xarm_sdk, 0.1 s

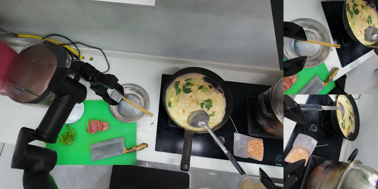R 264 -446 189, 74 31 -59, 37 -93 -2, 92. L 474 216 171, -14 -51 -85, -94 33 -4, 42. Camera 204 78 1021, 34 4 -94, 12 -99 0
right.set_servo_cartesian([264.3, -445.6, 189.3, -178.3, -53.8, 20.5])
right.set_gripper_position(850)
left.set_servo_cartesian([473.7, 216.1, 171.2, -177.1, -31.9, -110.8])
left.set_gripper_position(390)

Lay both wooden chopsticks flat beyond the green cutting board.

left.set_servo_cartesian([495.0, 181.2, 153.6, -179.7, -29.7, -118.7])
left.set_gripper_position(388)
